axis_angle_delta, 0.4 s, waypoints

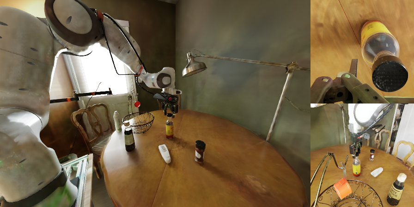R 637 69 187, 0 0 -100, -13 99 0, 74. Camera 221 -398 466, 52 81 -27, 83 -55 -6

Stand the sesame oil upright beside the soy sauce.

position: 0.6 0.1 -0.1; rotation: 0.12 0.94 0.33 0.1; gripper: 3.0
